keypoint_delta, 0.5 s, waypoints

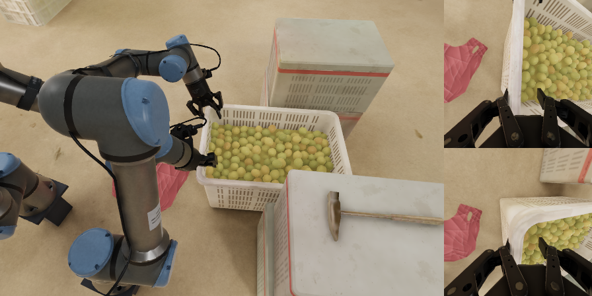R -35 789 696, 37 88 -30, 92 -39 -1, 57. L -53 785 473, 37 88 31, 92 -39 0, 57. Camera 1073, 0 82 57, 100 0 0

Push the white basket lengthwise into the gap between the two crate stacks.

R511496499508497500499499500 L508495498499498500508497500
